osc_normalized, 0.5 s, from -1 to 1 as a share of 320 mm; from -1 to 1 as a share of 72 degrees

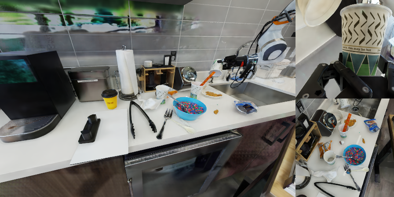R 590 -238 210, 79 57 -23, -27 65 71, 68. Camera 186 667 370, 74 -47 -49, -54 -84 0

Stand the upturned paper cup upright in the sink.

[-0.198, -0.129, -0.072, 0.554, 0.324, -0.160, -0.52]
